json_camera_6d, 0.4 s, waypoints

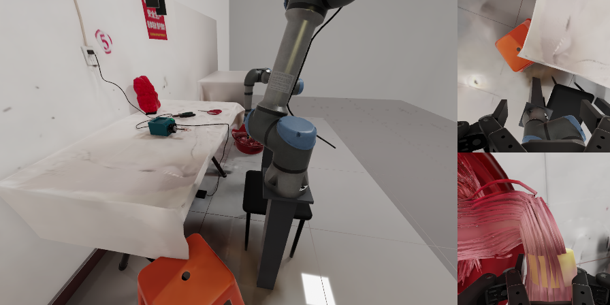R 219 -167 2007, -15 93 34, -25 30 -92, 45. L -141 -280 355, 1 86 52, -15 -51 85, 86. Camera 1159, 0 -86 -52
{"right": {"position": [0.219, -0.167, 2.007], "rotation": [0.955, 0.227, -0.189, -0.253, 0.298, -0.920], "gripper": 0.045}, "left": {"position": [-0.141, -0.280, 0.355], "rotation": [-0.988, 0.085, -0.128, -0.154, -0.510, 0.846], "gripper": 0.086}}

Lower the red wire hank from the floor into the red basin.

{"right": {"position": [0.231, -0.172, 2.035], "rotation": [0.954, 0.216, -0.208, -0.274, 0.345, -0.897], "gripper": 0.007}, "left": {"position": [-0.141, -0.280, 0.355], "rotation": [-0.988, 0.085, -0.128, -0.153, -0.510, 0.846], "gripper": 0.087}}
